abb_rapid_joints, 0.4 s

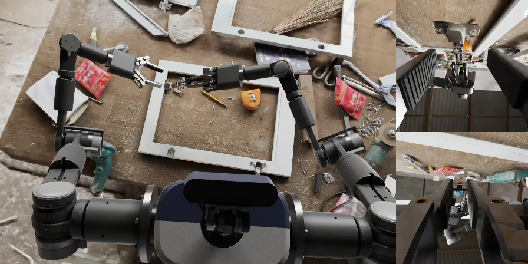R joints -51 89 63 -62 81 73 100, 531 109 143, -3 92 -39, -99 -6 -8, 16. L joints -125 -78 97 -82 -77 101 -117, 540 225 150, -5 -86 -50, 100 -2 -7, 57. Camera -41 46 1296, 31 2 -95, 6 -100 0
T_ROB_R: MoveAbsJ [-51.3,89.0,63.2,-61.8,81.0,72.9,100.3], vmax, fine, tool0;
T_ROB_R: g_MoveTo 16.2;
T_ROB_L: MoveAbsJ [-124.5,-77.6,97.1,-81.6,-77.4,100.6,-117.1], vmax, fine, tool0;
T_ROB_L: g_MoveTo 57.2;

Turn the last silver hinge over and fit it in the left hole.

T_ROB_R: MoveAbsJ [-50.4,88.1,60.9,-61.7,82.6,71.6,54.7], vmax, fine, tool0;
T_ROB_R: g_MoveTo 0.0;
T_ROB_L: g_MoveTo 41.2;
